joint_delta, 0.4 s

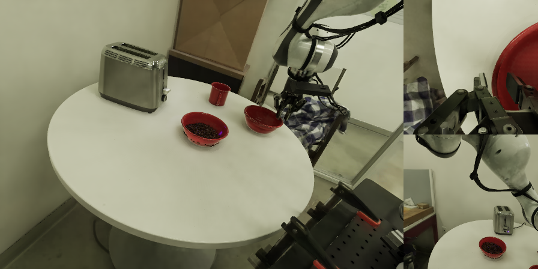R joints -10 54 -28 -95 30 142 -18, 537 -394 72, -4 -5 -100, 54 84 -7, 31. Camera 170 419 433, 58 -60 -55, -59 -78 23

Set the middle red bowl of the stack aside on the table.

R488514507518511497483499
